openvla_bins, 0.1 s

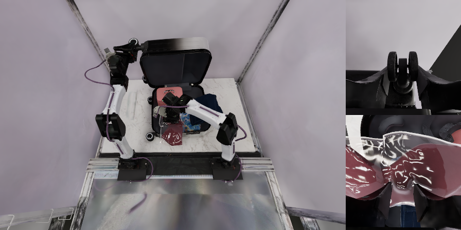R -5 33 894, -39 41 83, -7 -91 41, 41. L -221 -394 778, 15 -96 25, -1 -26 -97, 47. Camera 963, -3 -50 -87

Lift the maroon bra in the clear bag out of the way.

128 128 128 127 127 128 0 128 128 128 128 128 128 111
